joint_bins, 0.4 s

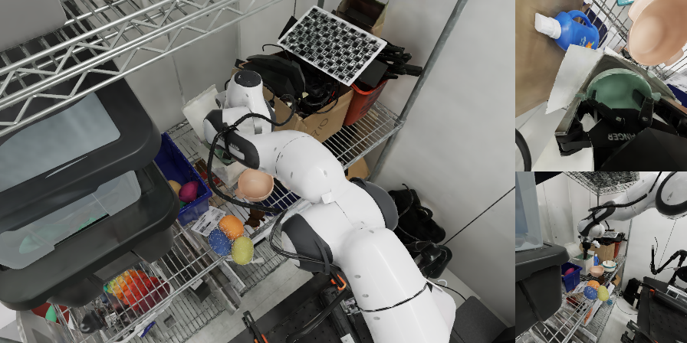R joints -8 69 -1 -50 11 128 -59, 824 -95 104, 18 11 -98, -69 72 -5, 83. Camera 181 236 1098, 44 -30 -85, -56 -83 1

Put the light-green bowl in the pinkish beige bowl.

129 120 127 120 128 129 132 254
